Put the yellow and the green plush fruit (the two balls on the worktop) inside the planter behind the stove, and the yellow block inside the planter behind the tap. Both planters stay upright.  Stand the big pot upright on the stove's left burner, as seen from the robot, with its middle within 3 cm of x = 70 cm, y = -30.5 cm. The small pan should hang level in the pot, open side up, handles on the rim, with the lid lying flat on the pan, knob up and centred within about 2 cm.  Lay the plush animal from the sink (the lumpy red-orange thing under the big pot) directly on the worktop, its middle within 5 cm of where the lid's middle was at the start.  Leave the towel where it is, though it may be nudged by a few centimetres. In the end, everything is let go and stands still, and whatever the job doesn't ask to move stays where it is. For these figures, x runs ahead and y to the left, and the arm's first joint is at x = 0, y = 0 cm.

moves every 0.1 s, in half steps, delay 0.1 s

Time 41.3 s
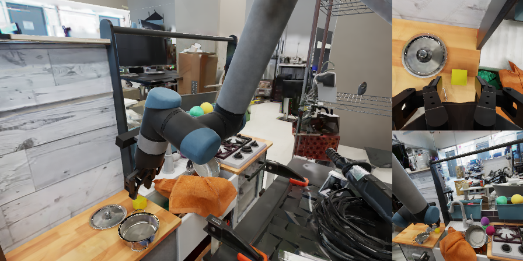C519 R463593388470594517549500587050

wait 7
R497506503500504500500
R495516504500508500500
R492526507500512500500
R492534507500512500500
R489538506500510500500
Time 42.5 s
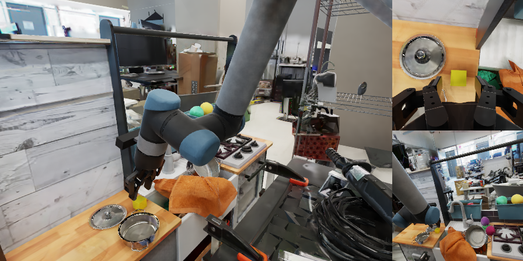C519 R462594388470594518552500586050

R489540506500508500500
R489542504
R489542504
R492534502
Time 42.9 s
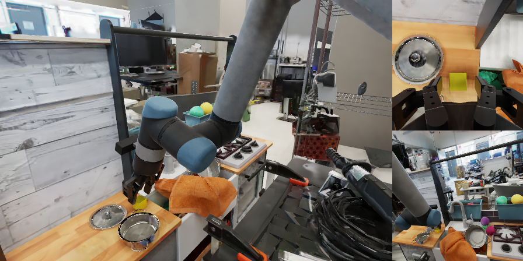C519 R461599389471594519555500584050

R494526502
R496518499
R497512499
R497508499500500500460
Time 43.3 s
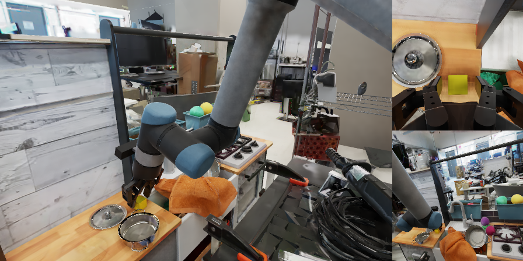C519 R461602390471594519555500583050

R497506499500500500460
R497506499500500500460
R497504499
R499492498500500500461
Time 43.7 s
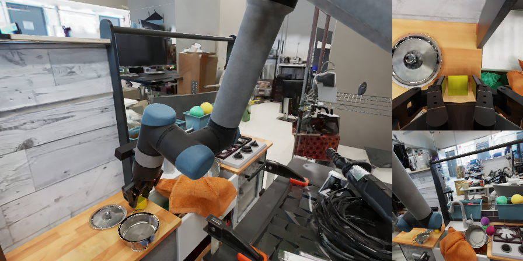C519 R460603390471594519555500583033

R499478498500500500473
R501468497500500500473
R499456498500500500473
R500450500
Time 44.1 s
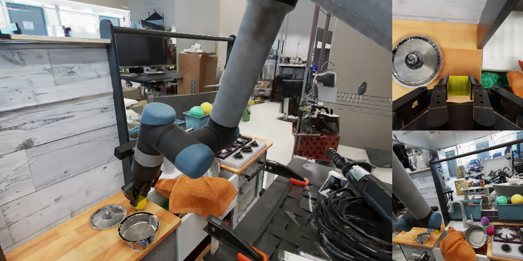C519 R460601390471594519555500583027

R500448500
R500446500
R500446500
R500456500
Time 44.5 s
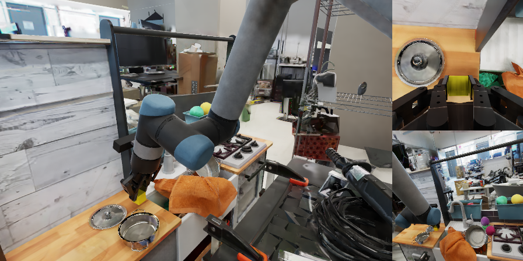C519 R460596390471594519555500583027

R500468500
R500478500
R502486499
R502490499
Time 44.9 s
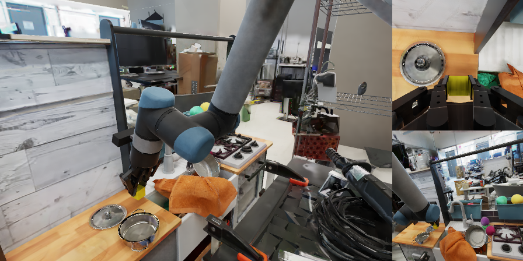C519 R460592390471594519555500583027

R503494501
hold
hold
hold
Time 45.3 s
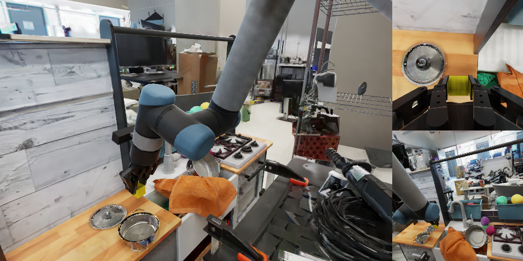C519 R460591389471594519555500583027

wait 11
R504488513499506503490
R523458549496524508490
R550412600494548515490
R585364649491574524490
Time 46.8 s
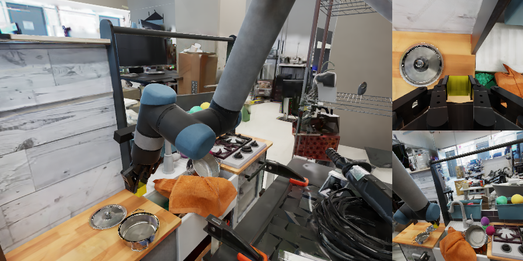C519 R461590392471594519558501581027

R620324686488596533490
R602352652490580528490
R623340655490588533490
R633342648490588533490
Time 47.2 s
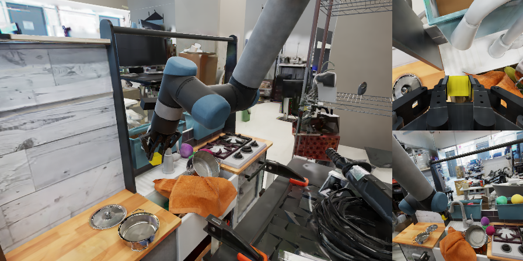C519 R472573411468591526581512558027

R638348638490584533490
R620372610492570528490
R588410574494550521490
R554444541497530511490
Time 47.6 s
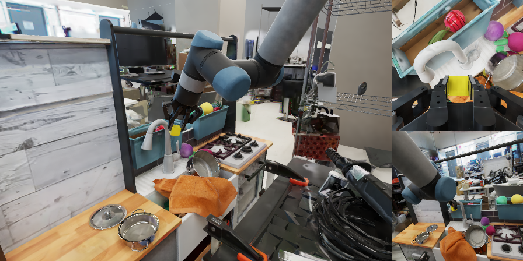C519 R487556428466588533593525527027

R530468520498516507490
R515482508499508503490
R507490502
R504492501
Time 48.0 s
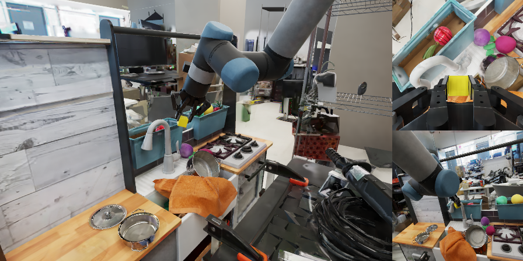C519 R492551431466587535594529518027

R502494499
hold
hold
hold
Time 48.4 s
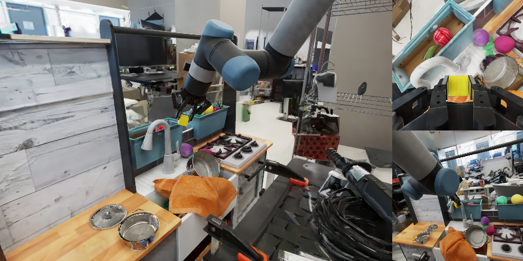C519 R492550432466587535594529517027

hold
R491504518501502502490
R469510565499508504490
R443518626501516508490
R418528685497524511490
R406538720498530513490
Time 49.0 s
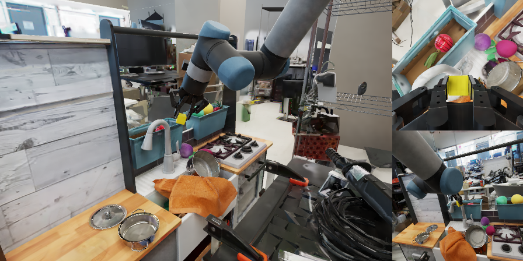C519 R489551438466587537594531515027

R410542721496532514490
R428540684497526511490
R451532626499518509490
R472522576499512504490
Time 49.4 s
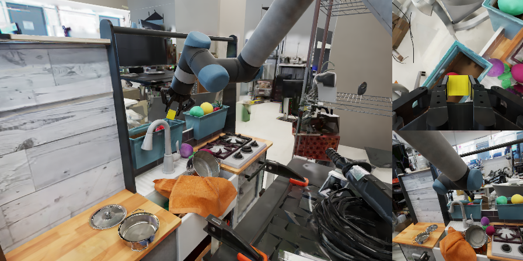C519 R479554463466585540593536503027

R486516540499506503490
R494512519
R497510509
R499510504
